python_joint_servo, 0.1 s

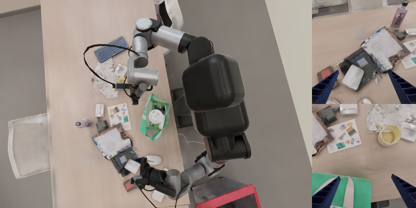R joints -71 -52 38 -127 -72 109 2, 356 -129 278, 34 1 -94, -20 -98 -8, 103. L joints -3 29 24 -126 46 73 102, 442 323 225, 80 -20 -57, -25 -97 -2, 103. Camera 253 41 1094, -2 -10 -100, -98 18 0
right.servo_j([-1.235, -0.903, 0.670, -2.208, -1.256, 1.901, 0.040])
right.gripper.move(0.103)
left.servo_j([-0.049, 0.498, 0.419, -2.206, 0.806, 1.273, 1.777])
left.gripper.move(0.103)

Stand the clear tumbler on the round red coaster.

right.servo_j([-1.417, -0.788, 0.794, -2.108, -1.390, 1.905, 0.244])
